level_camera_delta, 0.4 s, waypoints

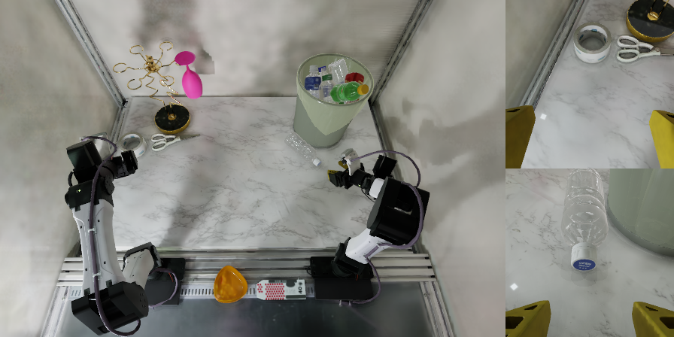R 315 891 515, -55 49 68, 77 -2 64, 53. L -413 713 435, -24 63 74, 95 0 31, 81. Camera 965, 1 87 50, 100 -1 0

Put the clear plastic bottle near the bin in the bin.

R461532539498499502501 L500500500500500500501
